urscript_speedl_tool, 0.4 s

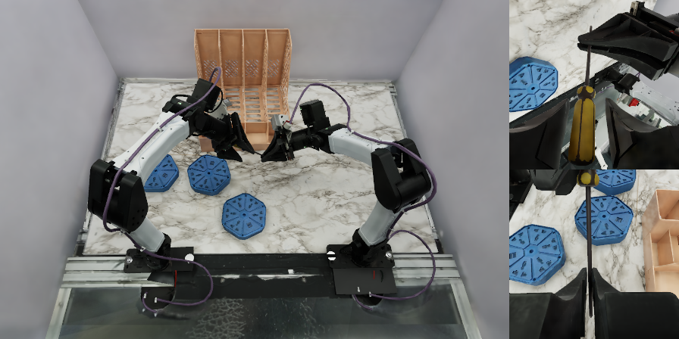R 59 827 503, -95 28 -17, -17 2 99, 5. L -5 758 474, 69 72 11, 70 -69 16, 45. Camera 967, 3 88 48, 100 -3 0

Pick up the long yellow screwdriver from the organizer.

speedl(in_tool([0.000, 0.000, 0.000, 0.00, 0.00, 0.00]), a=5) # right
rq_move(255) # right
speedl(in_tool([-0.001, 0.000, 0.011, 0.00, -0.01, 0.00]), a=5) # left
rq_move(124) # left
